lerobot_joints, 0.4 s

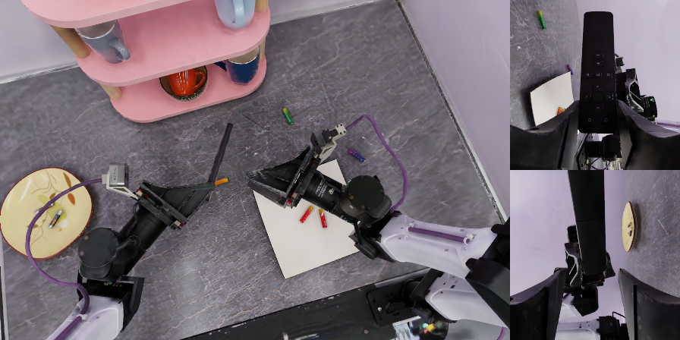R joints 30 92 22 68 -15 89, 299 -32 167, 69 72 -1, -1 -1 -100, 56. L joints -21 88 23 62 31 -75, 306 64 165, 62 -79 -4, -15 -17 97, 38. Camera 155 13 746, 27 -8 -96, -26 -97 1
{"right_j1.pos": 30.4, "right_j2.pos": 92.1, "right_j3.pos": 22.2, "right_j4.pos": 68.4, "right_j5.pos": -15.3, "right_j6.pos": 89.4, "right_grip.pos": 65, "left_j1.pos": -20.9, "left_j2.pos": 88.1, "left_j3.pos": 23.5, "left_j4.pos": 61.7, "left_j5.pos": 31.0, "left_j6.pos": -75.0, "left_grip.pos": 45}

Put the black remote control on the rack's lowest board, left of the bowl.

{"right_j1.pos": 30.1, "right_j2.pos": 91.5, "right_j3.pos": 21.2, "right_j4.pos": 69.8, "right_j5.pos": -15.6, "right_j6.pos": 89.5, "right_grip.pos": 66, "left_j1.pos": -22.2, "left_j2.pos": 83.5, "left_j3.pos": 24.1, "left_j4.pos": 48.3, "left_j5.pos": 13.9, "left_j6.pos": -57.0, "left_grip.pos": 0}
